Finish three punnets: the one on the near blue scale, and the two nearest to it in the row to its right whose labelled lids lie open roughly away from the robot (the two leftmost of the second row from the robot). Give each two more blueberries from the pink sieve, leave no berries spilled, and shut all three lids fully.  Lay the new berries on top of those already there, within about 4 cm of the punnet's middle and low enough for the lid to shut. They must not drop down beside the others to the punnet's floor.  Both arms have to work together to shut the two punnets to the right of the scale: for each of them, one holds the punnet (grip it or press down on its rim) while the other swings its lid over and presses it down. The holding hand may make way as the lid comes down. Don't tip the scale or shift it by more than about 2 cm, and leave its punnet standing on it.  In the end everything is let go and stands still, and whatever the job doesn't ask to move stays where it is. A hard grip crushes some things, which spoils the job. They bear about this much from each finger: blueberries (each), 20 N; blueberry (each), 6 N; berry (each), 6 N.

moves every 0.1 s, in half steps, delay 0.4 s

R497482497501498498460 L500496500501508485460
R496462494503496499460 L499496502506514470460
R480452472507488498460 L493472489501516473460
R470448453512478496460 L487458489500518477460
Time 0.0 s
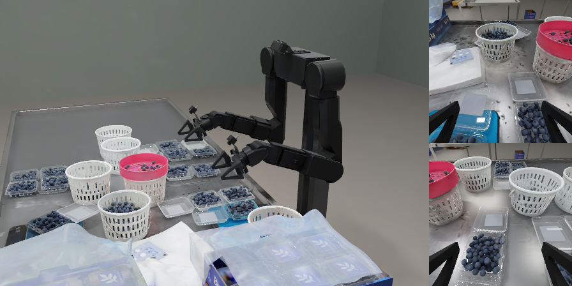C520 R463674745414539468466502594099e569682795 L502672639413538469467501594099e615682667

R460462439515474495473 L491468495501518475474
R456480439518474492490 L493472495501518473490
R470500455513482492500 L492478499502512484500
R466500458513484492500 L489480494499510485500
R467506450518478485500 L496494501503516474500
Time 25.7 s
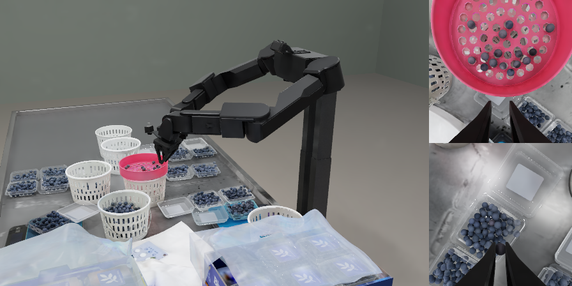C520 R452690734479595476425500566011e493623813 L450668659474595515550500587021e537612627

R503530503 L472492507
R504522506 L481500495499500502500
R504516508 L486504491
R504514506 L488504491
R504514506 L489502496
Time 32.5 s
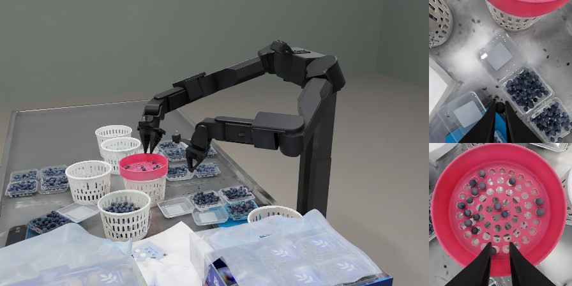C520 R434671683488586450404502528021e483613770 L480673644471595508529501596011e565617606

R491490488e503498486 L550494473501494503500
R495482492 L554492475501492504500
R494488498 L575500468499490502500
R495488496 L556496469499492502500
R494488498 L551492476501494503500
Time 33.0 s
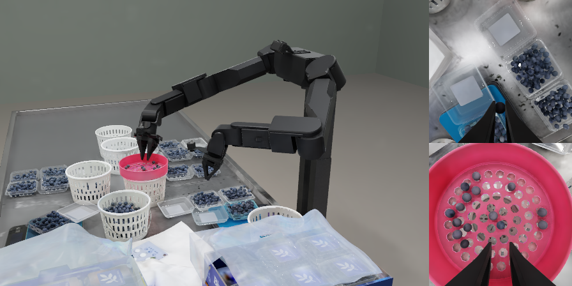C520 R431675680487586451403500525021e484613761 L494677638471596506523500597011e577617600

R496492499 L556490476502492505500
R496492499 L577500464500490500500
R499492497 L557496467498492499500
R496492499 L549492477499494502500
R496492499 L555492477501492504500
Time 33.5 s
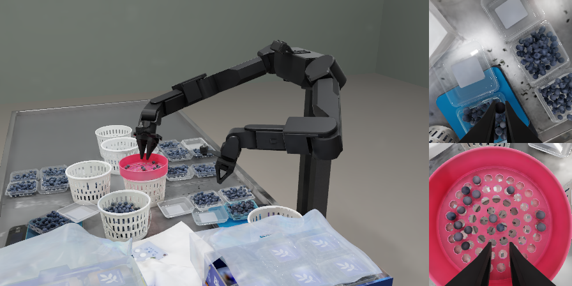C520 R431675679487586450403500525021e484613761 L506679633470595505517500599011e589616597

R498494499 L571500468500492500500
L549494471498494499500
L529496485499494502500
L522502491501496504500
L533510486502496501500
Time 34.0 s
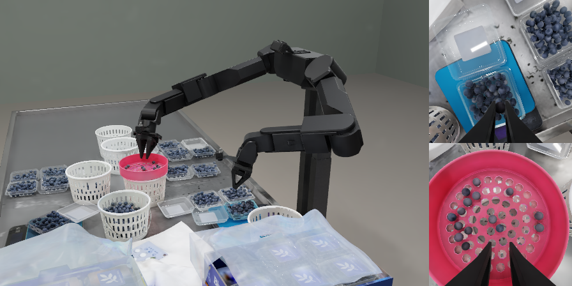C520 R431674679487586450403500525021e484612761 L520682627470595503510500599011e601612595

L526502482
L513504488
L503506492
L500510494
L500510489
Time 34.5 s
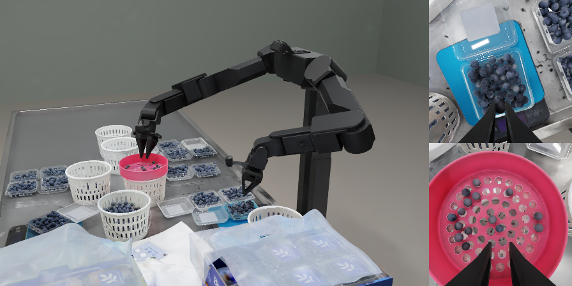C520 R431673679487586450403500526021e484612761 L527685623469595502506500600011e608610594

L499512491
L499516497
L498514499
L500506500
hold
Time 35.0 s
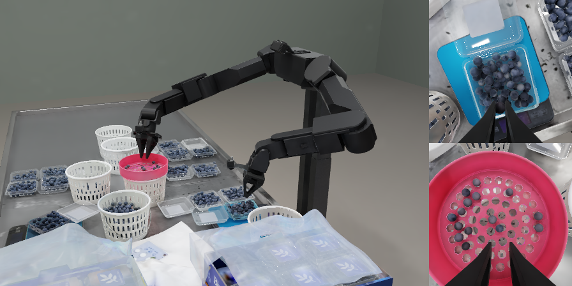C520 R431673679487586450403500526021e484612761 L528687622469595502505500600011e608610594

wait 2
R498508493 L496508499
R498516487 L494516498
R497524484 L493524502
R496526482 L495528502
R493528489 L494526500
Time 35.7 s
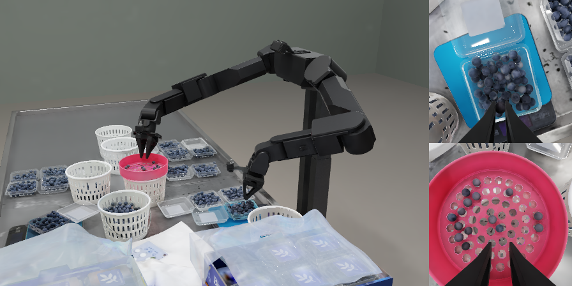C520 R431673679487585450403500525021e484612760 L528689622469595502505500600011e608611594

R489524496 L494526498
R485516501 L494520500
R484512503503504503500 L497518501
R489508502 L499512502
R492508505 L500508500
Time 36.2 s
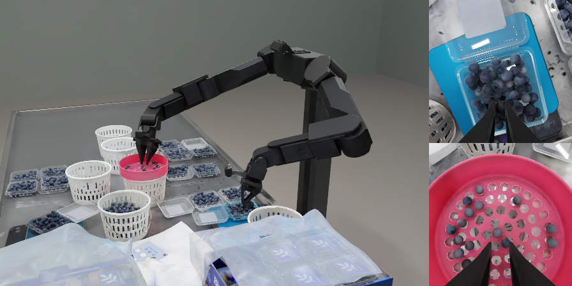C520 R431678674488585448403502525021e486612752 L526694622469595502505500600011e605614595

R492504505
R493500502505500504500e505490481
R493496502505498504500 L499500502500500500511
R494496504 L499500502500500500511
R490496503e500498500 L499500502500500500507
